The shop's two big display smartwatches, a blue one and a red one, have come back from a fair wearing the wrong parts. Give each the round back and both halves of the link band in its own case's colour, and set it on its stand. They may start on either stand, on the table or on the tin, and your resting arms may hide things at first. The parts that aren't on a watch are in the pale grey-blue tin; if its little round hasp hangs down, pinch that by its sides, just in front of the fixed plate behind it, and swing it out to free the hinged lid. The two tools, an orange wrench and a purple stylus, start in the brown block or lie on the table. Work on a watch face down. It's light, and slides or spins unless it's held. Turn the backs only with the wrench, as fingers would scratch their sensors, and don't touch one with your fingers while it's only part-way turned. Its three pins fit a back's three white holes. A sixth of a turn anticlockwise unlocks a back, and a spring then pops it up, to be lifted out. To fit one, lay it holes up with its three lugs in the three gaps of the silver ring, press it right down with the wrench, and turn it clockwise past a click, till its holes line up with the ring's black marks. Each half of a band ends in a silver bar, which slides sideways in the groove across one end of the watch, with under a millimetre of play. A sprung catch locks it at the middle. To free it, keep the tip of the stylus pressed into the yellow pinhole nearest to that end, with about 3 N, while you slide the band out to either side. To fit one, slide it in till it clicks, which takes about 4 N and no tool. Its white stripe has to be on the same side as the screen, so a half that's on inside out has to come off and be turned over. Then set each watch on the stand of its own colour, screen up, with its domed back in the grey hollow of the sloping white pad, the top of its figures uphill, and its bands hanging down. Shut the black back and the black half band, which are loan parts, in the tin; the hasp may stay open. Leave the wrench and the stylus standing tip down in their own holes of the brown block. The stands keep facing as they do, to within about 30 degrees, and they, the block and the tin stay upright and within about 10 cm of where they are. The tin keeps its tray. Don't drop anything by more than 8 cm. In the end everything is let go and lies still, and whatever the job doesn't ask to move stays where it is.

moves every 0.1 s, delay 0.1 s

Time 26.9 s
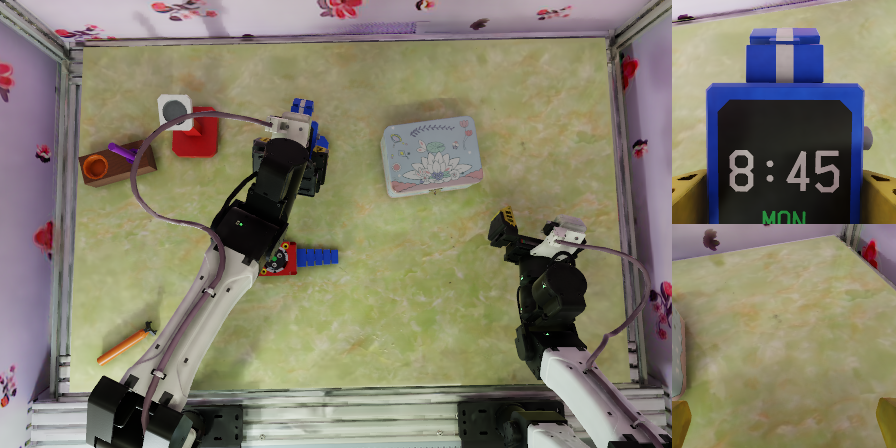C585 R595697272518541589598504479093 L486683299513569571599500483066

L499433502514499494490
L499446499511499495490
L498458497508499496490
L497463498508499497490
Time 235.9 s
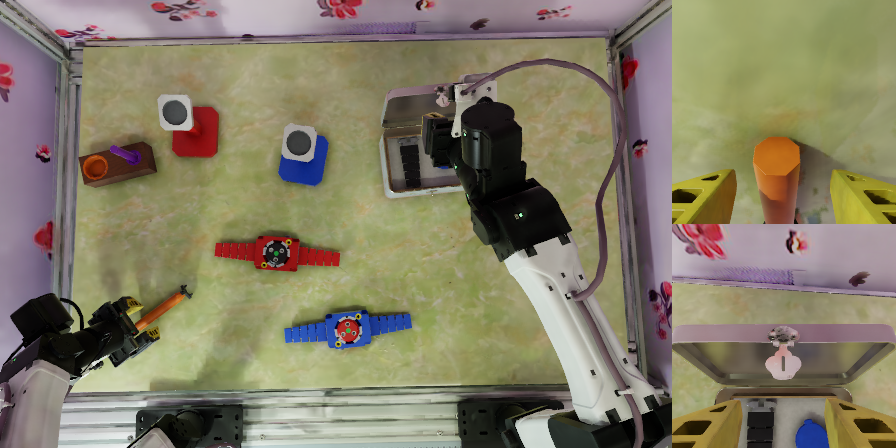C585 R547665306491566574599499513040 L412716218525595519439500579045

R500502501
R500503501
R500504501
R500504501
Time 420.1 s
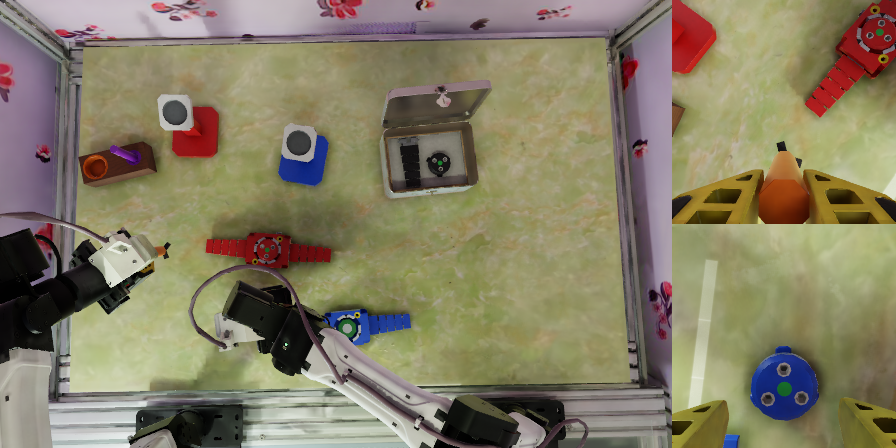C585 R469709221461592494481498598054 L426678250537583541561511422018

R497511500499499498500
R496509500
R498509499499499498500
R499509499
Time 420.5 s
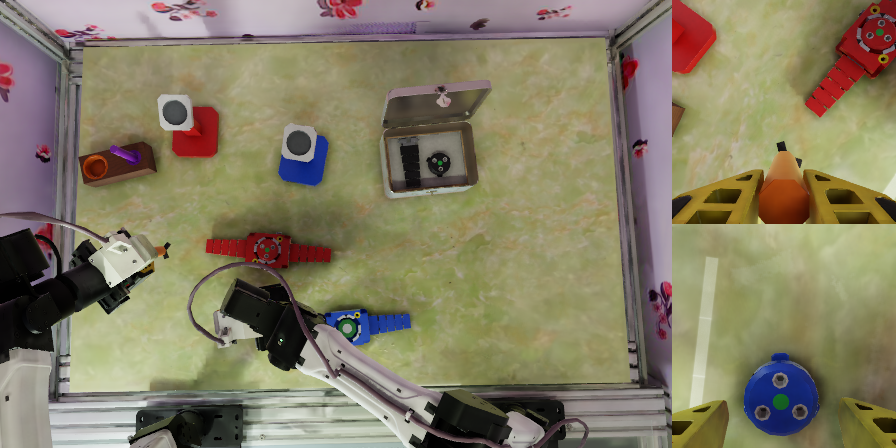C585 R468711221463593494481499598054 L426678250537583541561511422018

R499510499498499497500
R500511499498499497500
R501509498
R503507497
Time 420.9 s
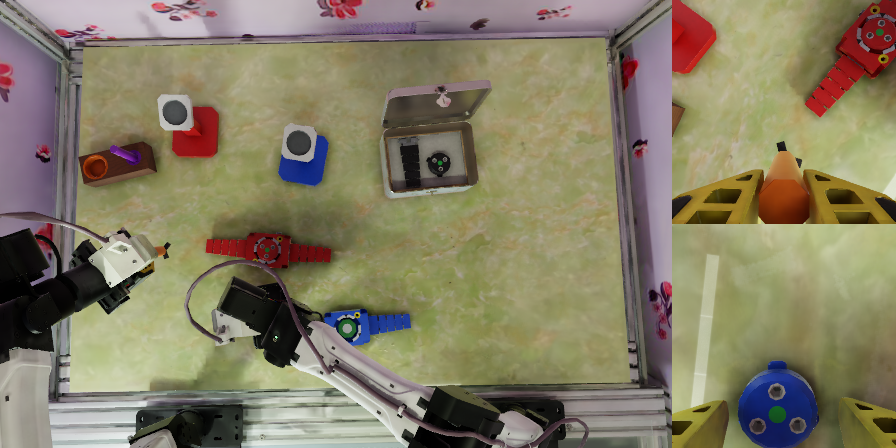C585 R467713221465593493481500598054 L426678250537583541561511422018

R502504498
R502504498
R502504498
R501504498
R501504498
R501504498
R501502498
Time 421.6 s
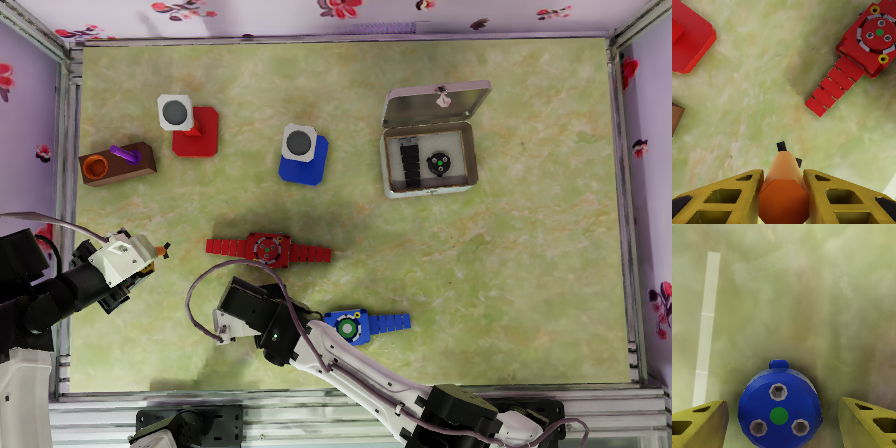C585 R468714221466594492481501598054 L426678250537583541561511422018

hold
hold
hold
R500500499500500500473
R500500499500500500473
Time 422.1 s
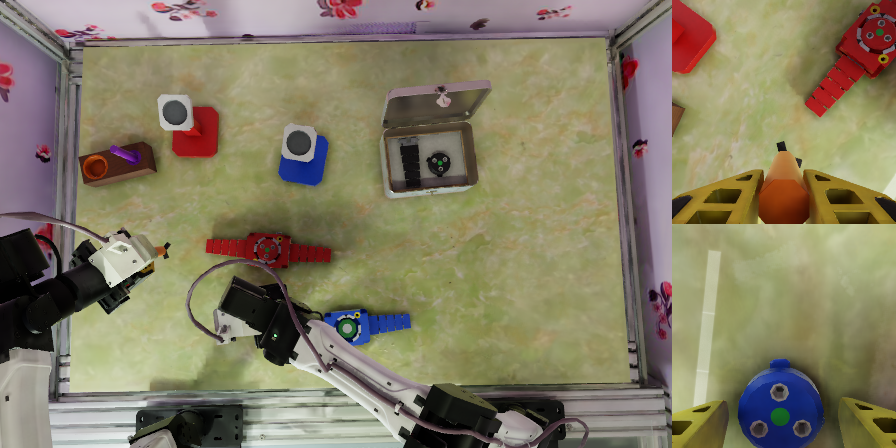C585 R468715221466594492481501598048 L426678250537583541561511422018

R500500499500500501486
R500500499500500500486
R500500499500500500486
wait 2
R500497499
R500494499501500501490
R500488500501500503490
R500482500502500504490
R500474500502500505490
R500466500503500506490
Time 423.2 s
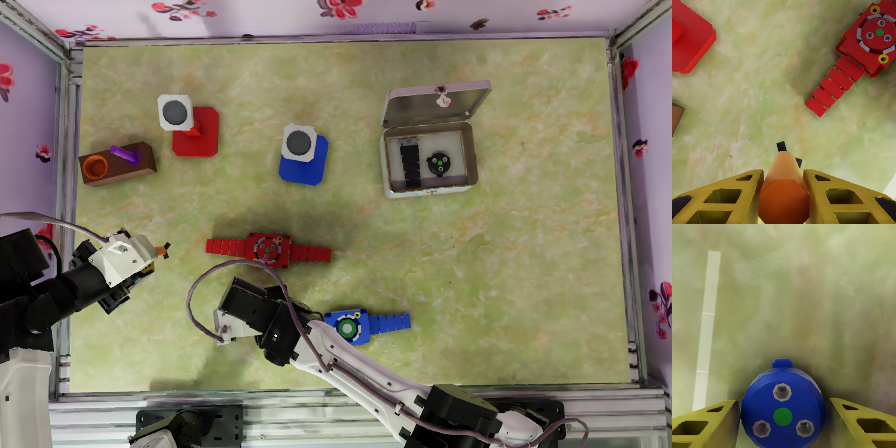C585 R468715221466594492481501598042 L426678250537583541561511422018

R498466501503500506490
R497467502503500506490
R497471502503500506490
R498474503502500505490
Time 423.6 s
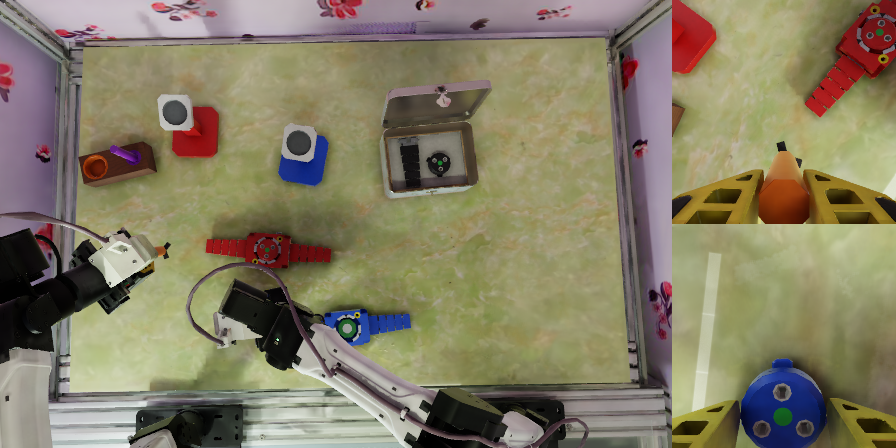C585 R468713220465593492480501598042 L426678250537583541561511422018

R498475503502500505490
R498475503502500505490
R498477503502500505490
R499484502501500503490
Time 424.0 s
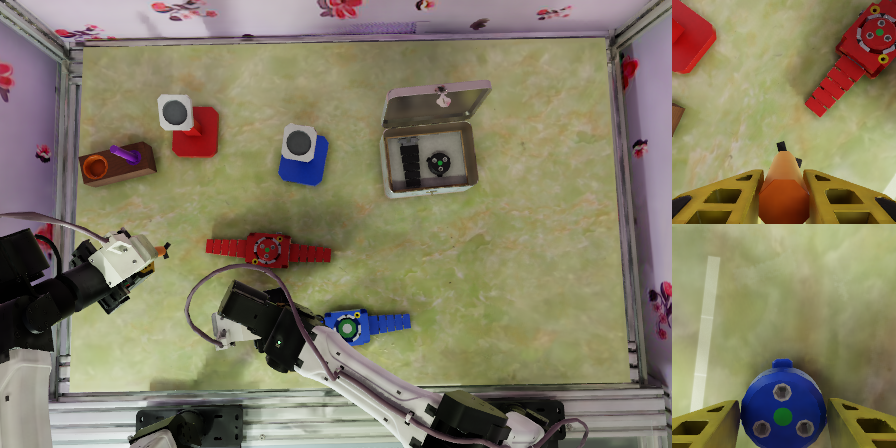C585 R468709220462592494480499598042 L426678250537583541561511422018

R501495501
R502504501
R502506501
R501505500
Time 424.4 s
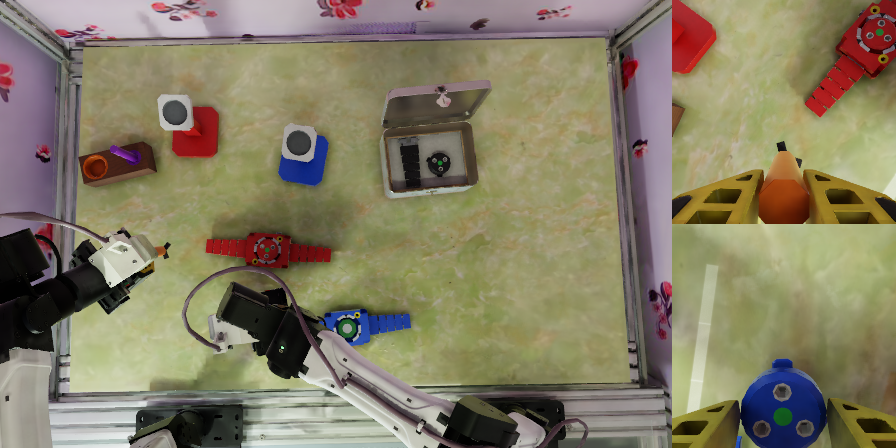C585 R467705220460591494480497598042 L426678250537583541561511422018

R501505500
R500505500
R500505500
R500505500
R500505500
R500505500
R514500503500508500490
R528495506499516500490
R540490504499521501490
R537473508503524505490
